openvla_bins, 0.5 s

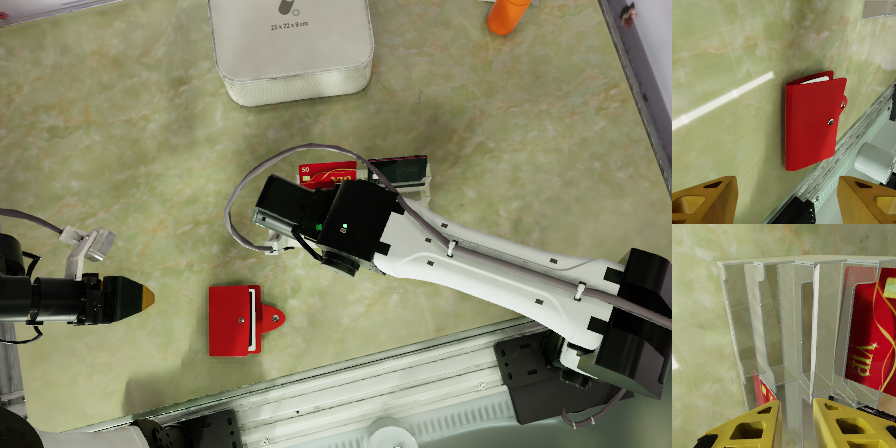R 11 -10 696, -1 -12 99, -9 -99 -12, 14. L -285 109 715, 72 10 69, 69 -15 -71, 49. Camera 808, 0 -17 -99

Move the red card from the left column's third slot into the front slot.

119 127 127 136 128 127 42 128 128 128 128 128 128 137
